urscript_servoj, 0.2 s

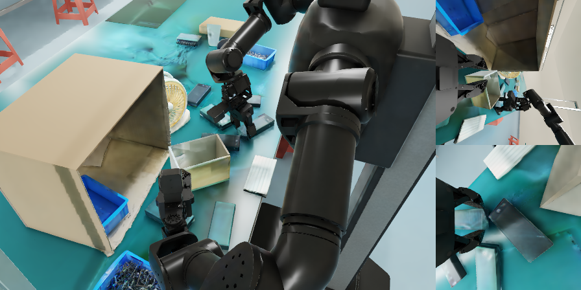R joints -71 -40 104 -101 -96 75 -28, 272 -235 11, -11 -18 -98, 87 -49 0, 62. L joints 13 72 -34 -104 44 -28 -24, 351 171 173, 47 -85 -24, -88 -48 0, 30. Camera 7 705 872, 27 -67 -69, -93 -38 0
servoj([-1.2457, -0.6997, 1.8136, -1.7676, -1.6792, 1.3143, -0.4908]) # right
rq_move(85) # right
servoj([0.2289, 1.2529, -0.5876, -1.8234, 0.7594, -0.4811, -0.4156]) # left
rq_move(173) # left

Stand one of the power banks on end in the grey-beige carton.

servoj([-1.2610, -0.8252, 1.7999, -1.9176, -1.5982, 1.2507, -0.4359]) # right
rq_move(137) # right
